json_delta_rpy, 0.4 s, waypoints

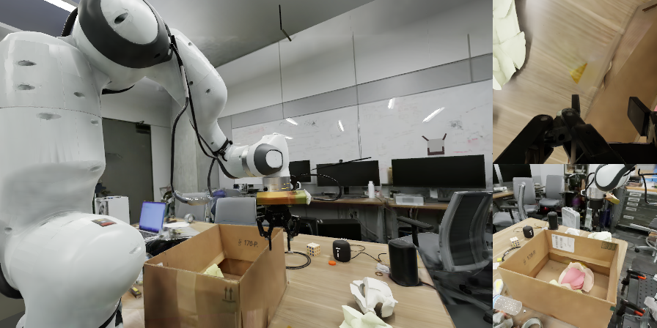R 482 -96 291, -2 -2 -100, -52 86 0, 50. Camera -91 -386 538, 82 57 3, 57 -82 -6

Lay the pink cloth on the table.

{"arm": {"position": {"x": 10.1, "y": 132.8, "z": -0.6}, "rotation": {"roll": -1.6, "pitch": 1.7, "yaw": 16.0}}}
